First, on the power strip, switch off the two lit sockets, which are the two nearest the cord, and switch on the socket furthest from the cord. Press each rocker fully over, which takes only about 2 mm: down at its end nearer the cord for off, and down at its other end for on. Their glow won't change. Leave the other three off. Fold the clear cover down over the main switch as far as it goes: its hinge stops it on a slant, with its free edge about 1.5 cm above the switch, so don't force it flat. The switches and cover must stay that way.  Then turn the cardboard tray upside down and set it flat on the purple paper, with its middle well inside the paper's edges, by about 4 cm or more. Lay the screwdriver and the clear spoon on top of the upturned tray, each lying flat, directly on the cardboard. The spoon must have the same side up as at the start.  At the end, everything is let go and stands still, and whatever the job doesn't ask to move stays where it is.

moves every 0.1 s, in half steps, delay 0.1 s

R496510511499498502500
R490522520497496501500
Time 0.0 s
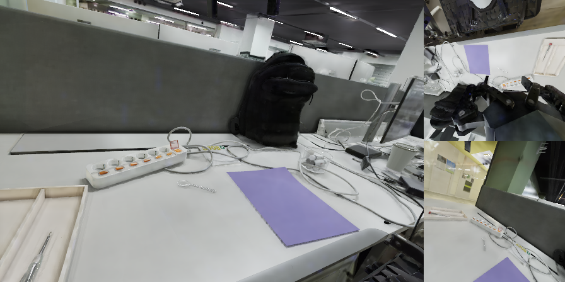C522 R508487334519596522409526468088e584412240

R478550547494492504489
R468576573491486507489
R461602601486482509480
R456620620483478511489
R452628631483478511479
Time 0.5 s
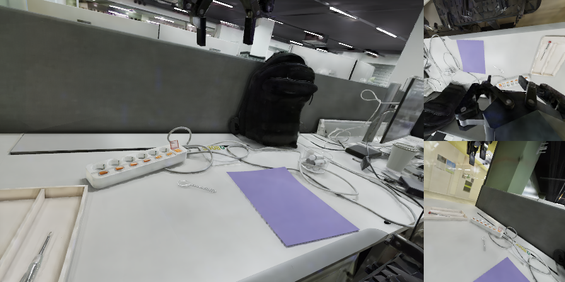C522 R503498342514597519410520462071e580410249

R447632634483476511488
R440630633483476511479
R437626636483474511487
R434626638483474511479
R433626641483474511485
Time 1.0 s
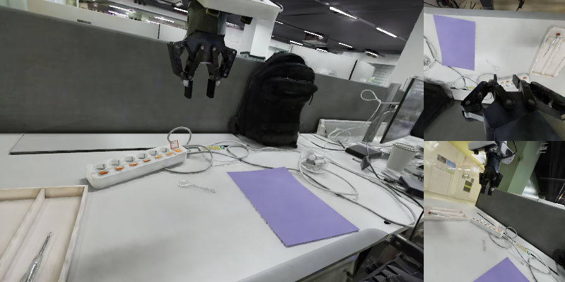C522 R495522364504599510415509449046e567409278

R433628641483474511479
R432630643482476513484
R431632645484476513482
R433632646484476513489
R436624638487476512482
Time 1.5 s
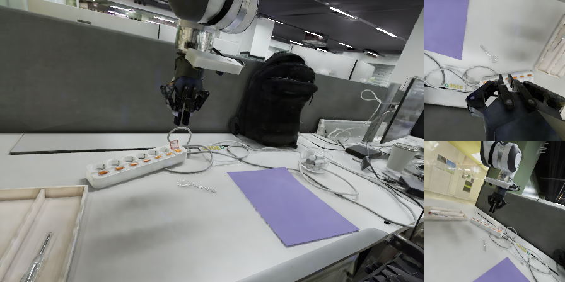C522 R485546385497600499422497437016e557422309

R440616629487478512491
R452588604490482509489
R463564580492486505500
R475532553495490502500
R485508533496492500500
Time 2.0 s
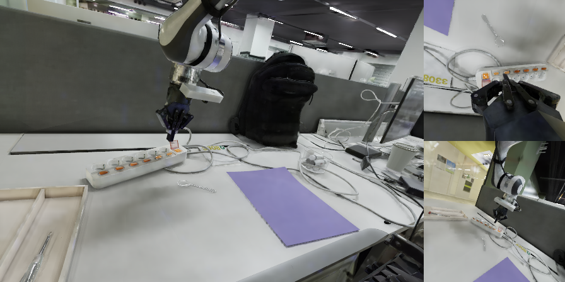C522 R477565403490599491430487430000e551441329

R493496519498494499500
R496490511
R498492506
R499494504
R500496504
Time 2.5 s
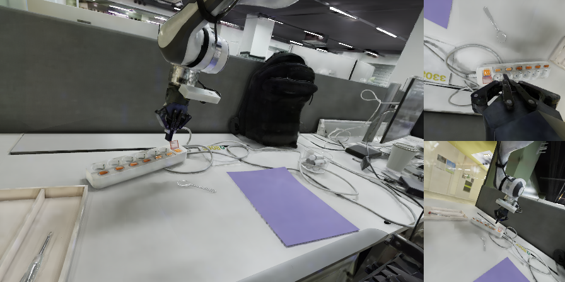C522 R475565406490599490431486429000e550445331

hold
hold
hold
hold
hold
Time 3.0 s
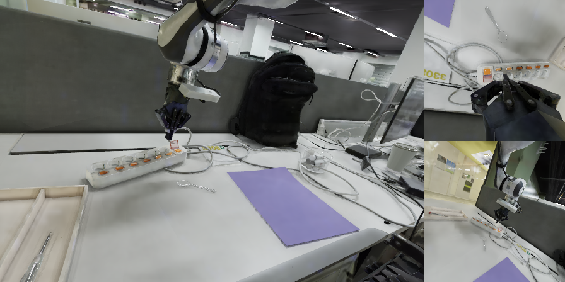C522 R475565406491599490432486428000e550446332

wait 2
R509512499
R517526500
R525542501
R529556503
R523556502
R514552503
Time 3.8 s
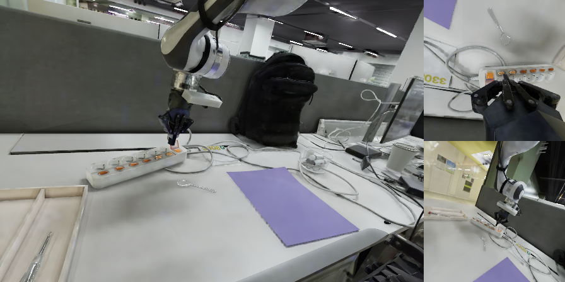C522 R478570406492599488432486428000e551448333

R506542502
R502532501
R501526503
R500524504
R500518504
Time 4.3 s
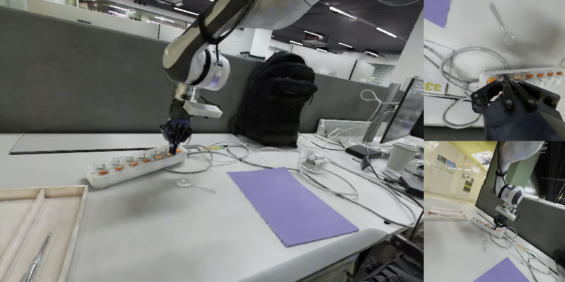C522 R479577406491599488432485428000e551451335

R500516504
R500500504
R500486504
R491472490
R479460477
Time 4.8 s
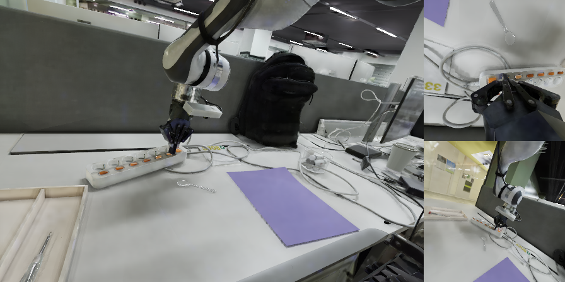C522 R479577407491599488432485428000e550451335

R466466459
R457476445
R470496450
R484512464
R499516480503506499500
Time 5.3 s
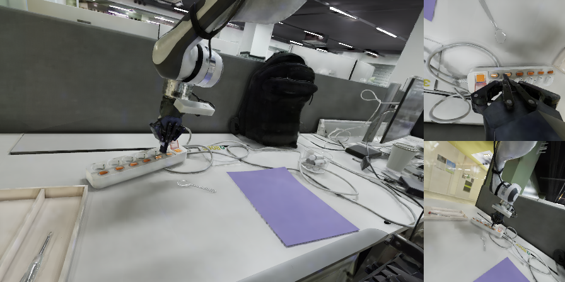C522 R472575401490599488434485426000e548450334

R505518491503506499500
R508520497503508499500
R506520500503508499500
R504516500503506499500
R504516500503506499500
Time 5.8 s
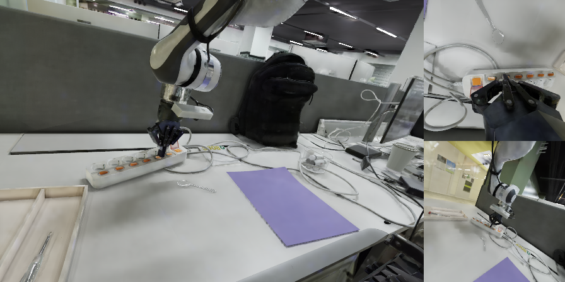C522 R472578399490599488434485426000e547450333

R504502500503506499500
R504488500503506499500
R495474490506506496500
R486458480507506494500
R459462450515506489500
R438468423520506482500
R422480397526508476500
R414486388529508475500
R416488389532508474500
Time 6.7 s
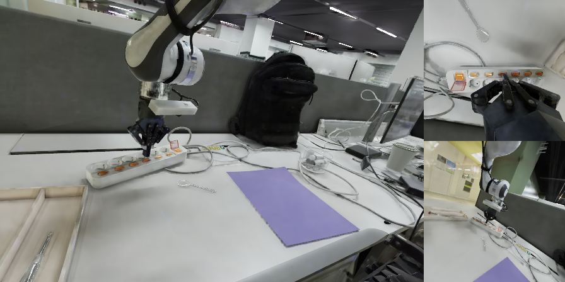C522 R460575389498600496434495425000e540448327

R420488396531508475500
R433486412528508477500
R444484427525508480500
R465490459519508484500
R481498482515508489500
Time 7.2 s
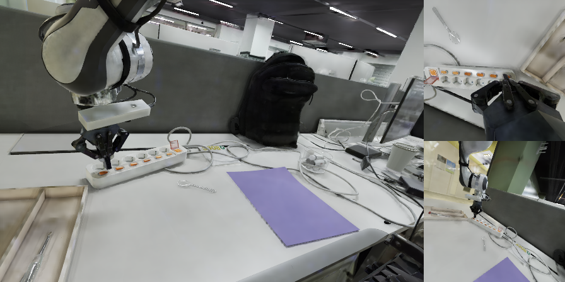C522 R443576368511599511435516426000e525448314

R495510502511508494500
R504520512508508497500
R504522512505508498500
R500520511505508498500
R497518507504508500500
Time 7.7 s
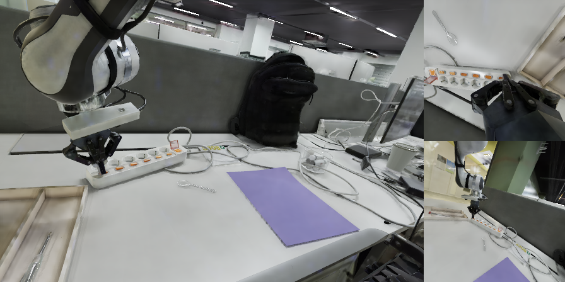C522 R442579366515598515435521427000e522449311

R495516507504508500500
R496514505504506500500
R498514506504506500500
R499500504504506500500
R500486504504506500500
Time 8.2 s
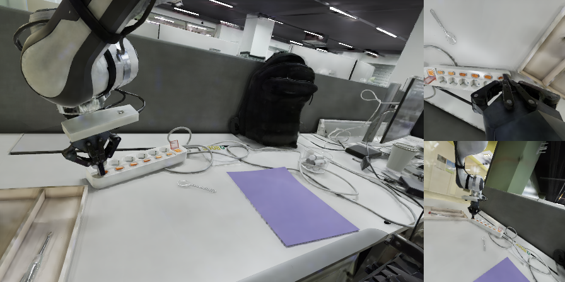C522 R442579366515598515435521427000e522450312

R505468515504506500500
R512452526504506500500
R532446562504506500500
R552444593503506499500
R572446624
R583450641
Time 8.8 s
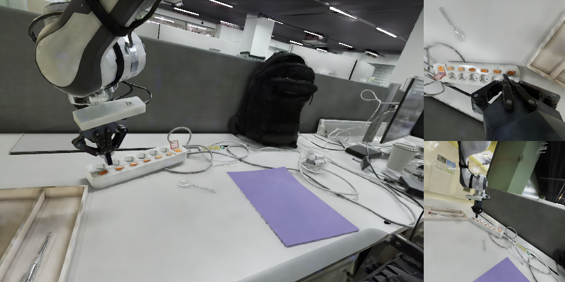C522 R445575376515598516433522429000e524449314

R586452644
R580454642
R576462636493500502500
R573470633488500508500
R567488620478500517500
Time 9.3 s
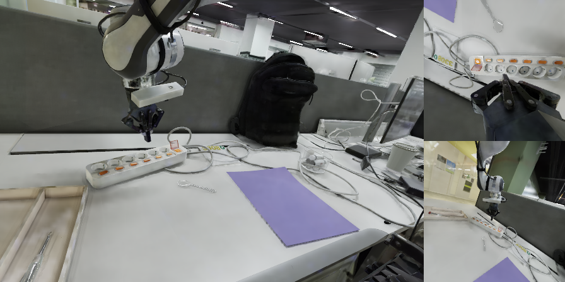C522 R462567405515597517433523429000e532450323

R564504608471502525500
R545510577471502525500
R526512555474500524500
R501506524481500516500
R481500504488500510500
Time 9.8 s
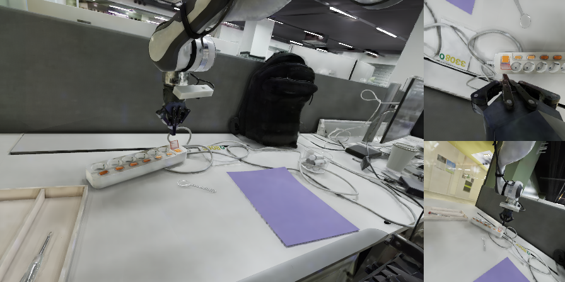C522 R476567424504600504431506428000e542456334

R473496492493500506500
R475494488494500504500
R481492488494500504500
R486492491
R491494495
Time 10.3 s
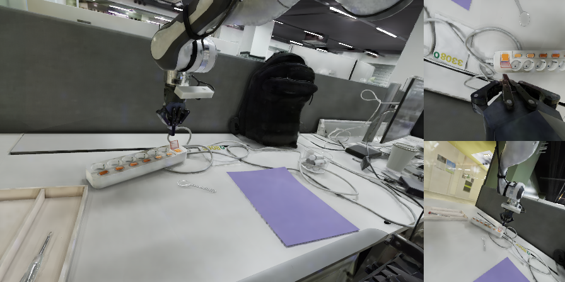C522 R475568424501600501431501427000e543459335

R495496496
hold
hold
hold
hold
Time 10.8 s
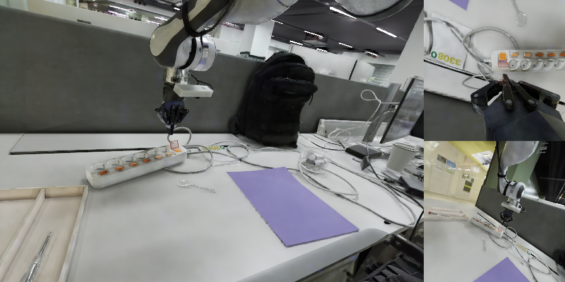C522 R474567423500600499431499427000e543459335

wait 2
R502512501
R502524501
R508532495
R514534491
R521524484
R527514480
R533506474
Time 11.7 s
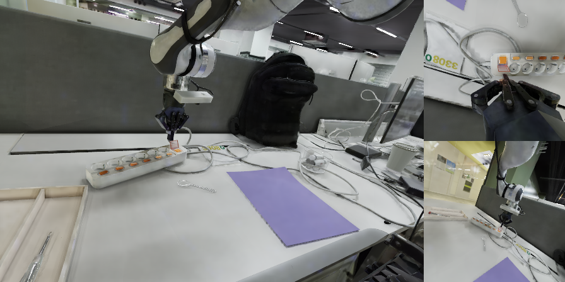C522 R475572421501600498431499427000e543460336

R539496470
R543490467
R543486465
R540490468
R535492471
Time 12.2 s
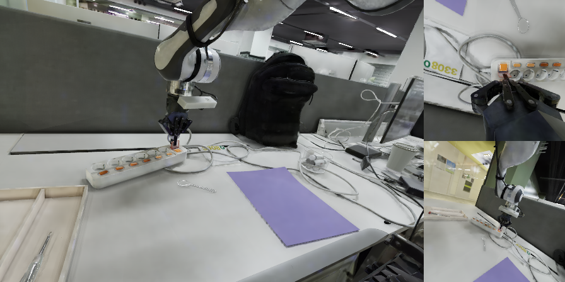C522 R479575418500600498431499427000e544456335

R531496475
R526500478
R522498483
R520496486
R520486486
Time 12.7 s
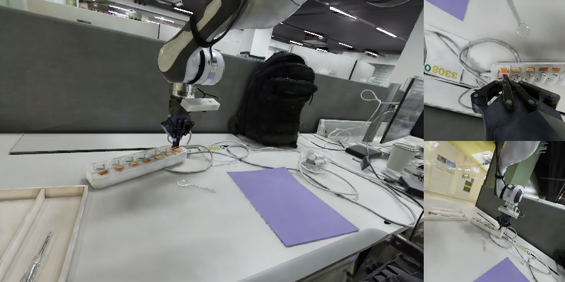C522 R481575416500600498431499427000e546453334

R520476486
R521454484
R518434486
R519430484
R518434481
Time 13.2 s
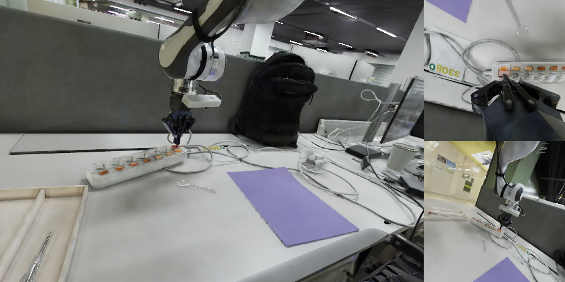C522 R481571417500600500431500427000e546451333

R519454477
R518474477
R517486479
R515492478
R514492480
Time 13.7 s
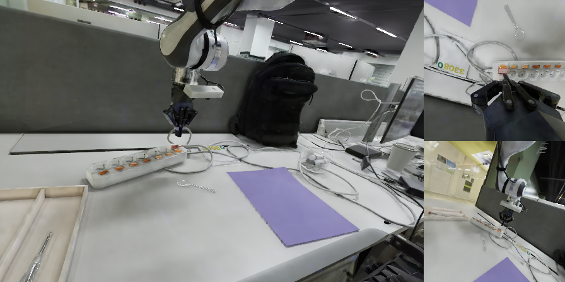C522 R482565417500600500431500427000e547447331

R513490482
R510490485
R507490488
R503494493
hold
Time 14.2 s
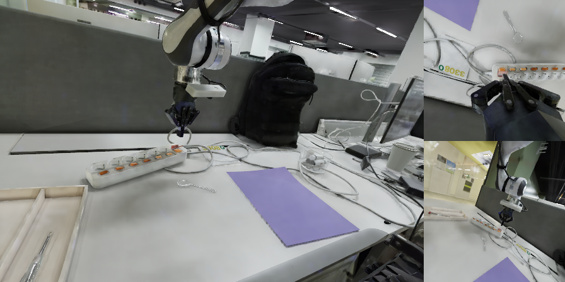C522 R483564414501600499431500427000e549445331

R497504501
R496506505
R497506507
R497504507
R497504507
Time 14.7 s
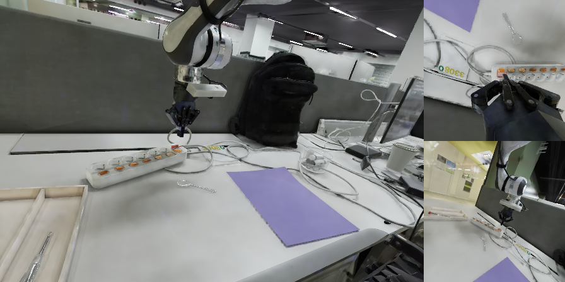C522 R484564413500600499431500427000e549444330

R498504506
R499504504
R499504504
R499504504
R494504489500502500500
R488506476501504498500
R473506436497508497514
R461506401495512496505
R448502362494518493506
